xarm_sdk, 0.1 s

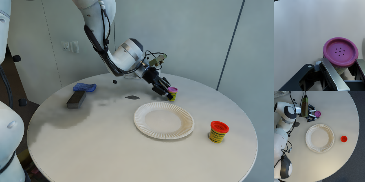R 578 -277 28, -7 -82 -57, -100 8 1, 38. Camera -51 -359 339, 83 35 -43, 40 -92 2
arm.set_servo_cartesian([577.8, -276.8, 27.6, 178.8, -55.6, -93.5])
arm.set_gripper_position(370)

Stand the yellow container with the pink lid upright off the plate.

arm.set_servo_cartesian([579.0, -276.8, 21.6, 179.4, -55.2, -93.8])
arm.set_gripper_position(4)
